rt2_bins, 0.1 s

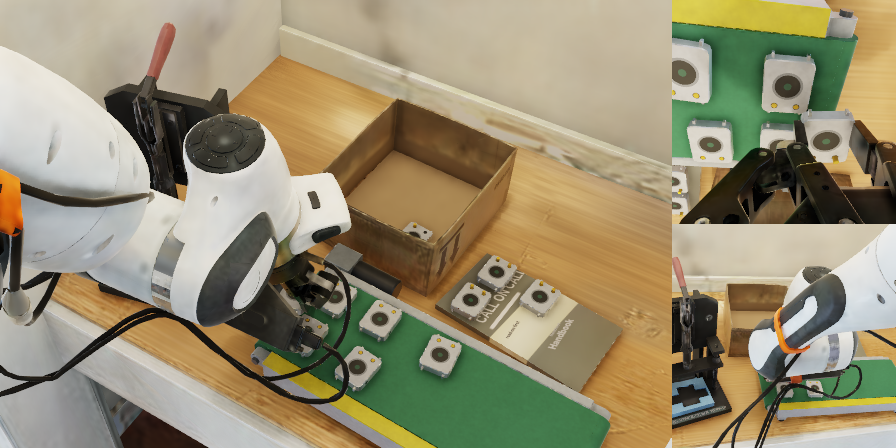R 612 34 98, 28 6 -96, -16 99 1, 37. Camera 149 -369 899, 54 40 -74, 59 -81 0

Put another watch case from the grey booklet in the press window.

0 117 147 127 128 128 132 197
